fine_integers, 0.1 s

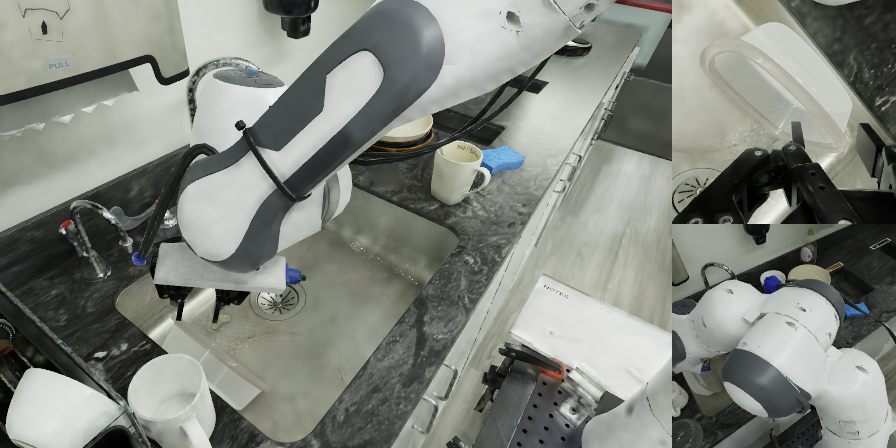R 573 247 53, 16 23 -96, 66 70 28, 43. Camera 205 449 542, 44 -63 -64, -80 -60 5
57250,24728,5298,11108,28355,4284,4303

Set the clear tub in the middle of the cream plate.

57163,23195,5854,7806,29086,5846,4296
